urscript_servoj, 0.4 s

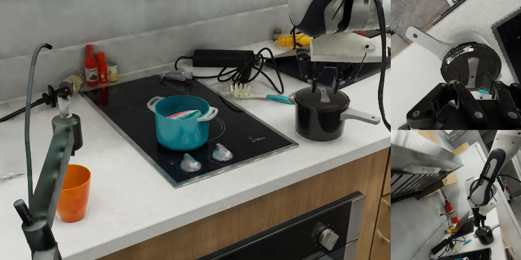R joints -9 27 1 -104 -4 149 12, 716 -95 105, 28 -6 -96, 26 96 1, 41. Camera -276 404 599, 85 -19 -48, -22 -98 0
servoj([-0.1497, 0.4781, 0.0230, -1.8218, -0.0773, 2.5971, 0.2035])
rq_move(137)

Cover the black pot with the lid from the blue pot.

servoj([-0.1571, 0.4022, 0.0292, -1.8108, -0.0608, 2.5056, 0.1866])
rq_move(140)
